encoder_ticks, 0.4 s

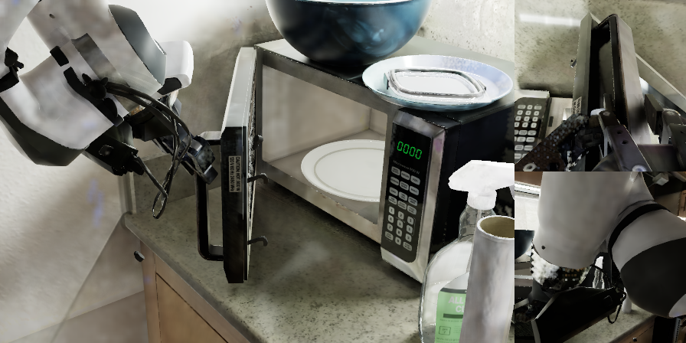R joints 32 11 3 -123 -49 157 74, 556 366 204, 57 3 -82, -6 100 0, 34. Camera 78 -359 628, 56 70 -44, 78 -63 0
2409,2168,2086,646,1493,3829,2887,34

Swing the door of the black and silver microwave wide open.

2405,2137,2093,606,1490,3853,2867,54
